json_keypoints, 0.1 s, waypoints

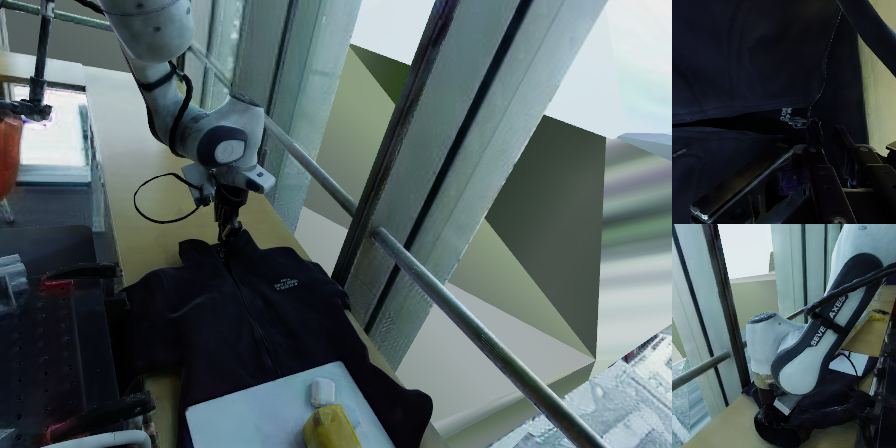R 593 312 57, 1 0 -100, 0 100 0, 17. Camera 305 -414 608, 56 67 -48, 82 -49 29
{"arm": {"points": [592.5, 311.8, 176.5, 593.2, 293.8, 56.5, 593.2, 330.6, 56.6]}}

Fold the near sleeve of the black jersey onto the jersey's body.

{"arm": {"points": [587.9, 308.2, 178.2, 589.1, 280.9, 58.0, 587.7, 337.2, 58.4]}}
